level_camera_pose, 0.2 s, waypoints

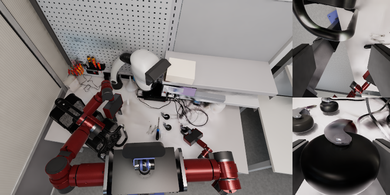R 355 1442 503, -52 45 73, 81 -1 58, 59. L -196 1038 461, 12 95 -30, 39 23 89, 54. Camera 1496, 0 86 51, 100 0 0
R589861376448545573581499558059 L451760365512595470539523589054

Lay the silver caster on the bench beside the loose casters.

R589861376448545573581499558048
